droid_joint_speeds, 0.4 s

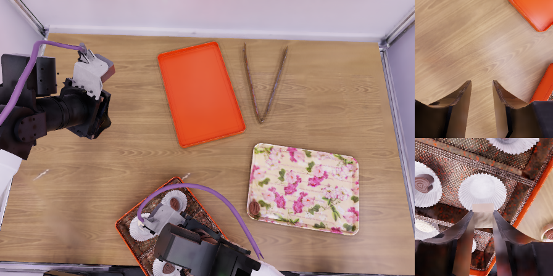R joints 69 95 68 -39 4 10, 128 28 87, 22 36 -91, 86 -52 0, 23. L joints -6 94 88 -52 12 20, 381 244 197, 50 -28 -82, -49 -87 -1, 29. Camera 171 3 752, 29 1 -96, 3 -100 0

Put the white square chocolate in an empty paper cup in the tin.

[0.01, 0.12, -0.14, 0.26, 0.00, 0.00, 0.79, 0.00, 0.00, 0.00, 0.00, 0.00, 0.00, 0.68]
